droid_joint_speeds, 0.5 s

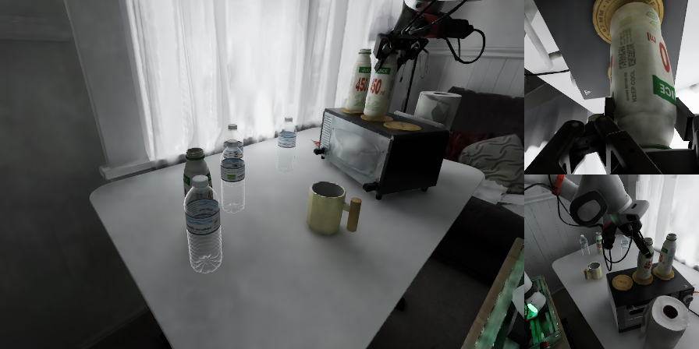R joints -13 -9 -19 -136 -7 159 5, 513 -314 358, 43 -26 -86, 52 85 0, 56. Camera 109 497 399, 69 -58 -44, -63 -78 3

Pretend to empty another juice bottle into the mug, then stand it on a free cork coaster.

[-0.01, 0.00, 0.01, -0.01, 0.03, 0.01, -0.03, 0.83]
